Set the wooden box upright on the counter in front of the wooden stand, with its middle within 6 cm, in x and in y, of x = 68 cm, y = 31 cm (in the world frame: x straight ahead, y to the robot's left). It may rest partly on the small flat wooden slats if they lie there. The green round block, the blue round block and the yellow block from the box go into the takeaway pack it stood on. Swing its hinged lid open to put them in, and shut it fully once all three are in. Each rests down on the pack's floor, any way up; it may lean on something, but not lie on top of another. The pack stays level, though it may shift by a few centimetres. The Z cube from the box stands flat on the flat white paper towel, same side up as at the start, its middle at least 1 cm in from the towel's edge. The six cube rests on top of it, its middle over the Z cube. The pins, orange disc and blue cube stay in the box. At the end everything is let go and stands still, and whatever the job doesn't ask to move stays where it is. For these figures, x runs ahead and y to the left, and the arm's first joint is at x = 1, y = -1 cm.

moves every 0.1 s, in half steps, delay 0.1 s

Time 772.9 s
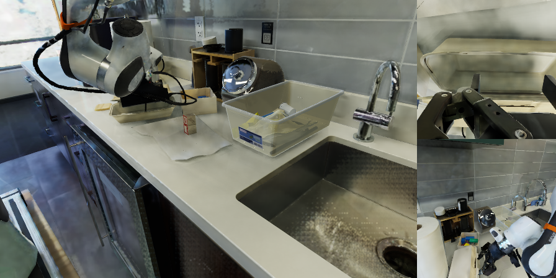C528 R440574472484575564403501475075e459453358

R494452513494506501500
R493452521494506501500
R492452525494506501500
R492454529494506501500
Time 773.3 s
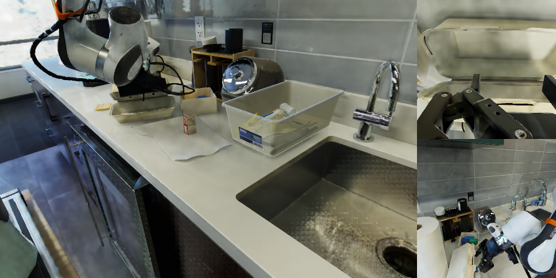C528 R439568475484575564403501475075e456450357

R491454533494506501500
R488456539494506501500
R488458541496504501500
R485462544496504501500
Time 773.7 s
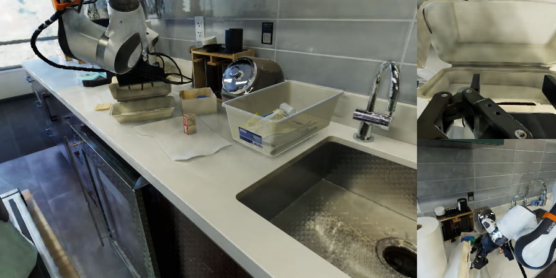C528 R438562481484575564403501475075e453448357

R487466545496506501500
R487470547494506501500
R488474549494506501500
R491478543494506501500
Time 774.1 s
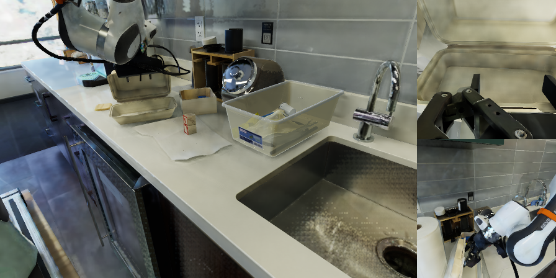C528 R435558488484575564403501475075e450447359

R495482536496506501500
R498488526496506501500
R501492520496506501500
R502496512496506501500
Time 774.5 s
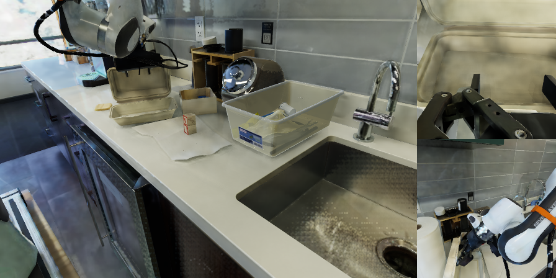C528 R434555494484575564403501474075e448448362

R501500506496506501500
R502502502495506503500
R500502500493506503500
R502502500495506503500
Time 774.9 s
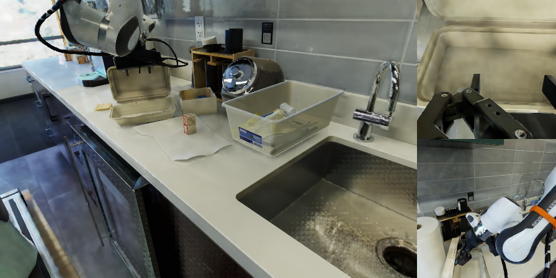C528 R434555495484575564403502475075e447448363

R500502500495506503500
R500500498496506501500
hold
R501496496
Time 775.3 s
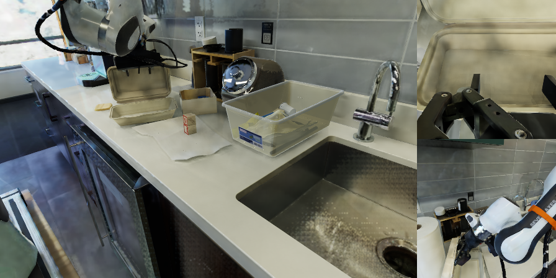C528 R434555496485576563403500477075e446448363

R501494496
R503496496
R503498496
R501502496
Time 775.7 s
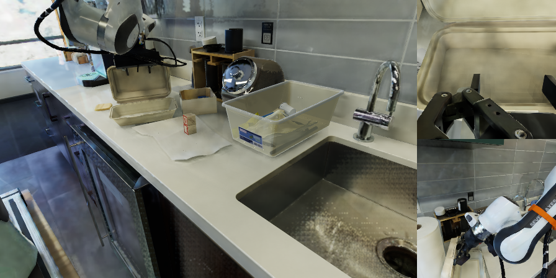C528 R434555496485577562403500478075e445447363

R499504496
R499504496
R499504496
R499504496
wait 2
